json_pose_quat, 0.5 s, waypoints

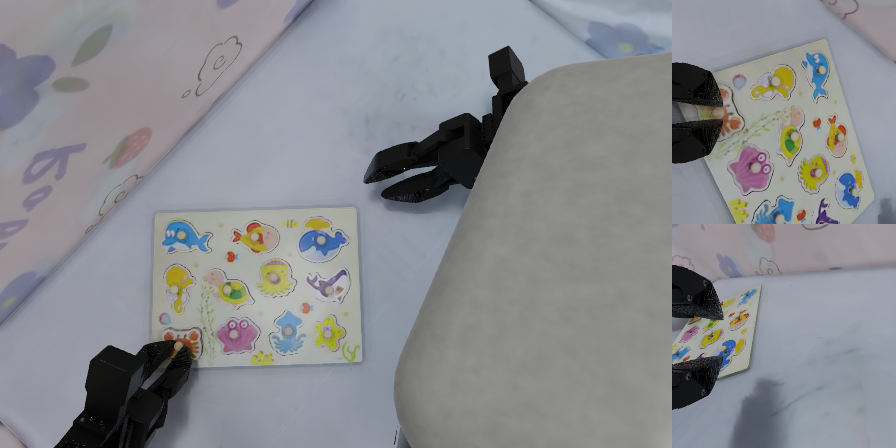R 257 -128 86, 48 60 -64, -69 -19 -70, 37. L 326 225 23, 19 -55 -81, -95 -32 0, 12. Camera 168 65 883, 12 -14 -98, -76 -65 0
{"right": {"position": [0.257, -0.128, 0.086], "rotation": [0.422, -0.769, 0.478, -0.050], "gripper": 0.037}, "left": {"position": [0.326, 0.225, 0.023], "rotation": [0.177, 0.773, -0.556, 0.249], "gripper": 0.012}}

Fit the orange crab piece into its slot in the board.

{"right": {"gripper": 0.038}, "left": {"position": [0.327, 0.223, 0.019], "rotation": [0.178, 0.772, -0.556, 0.251], "gripper": 0.000}}
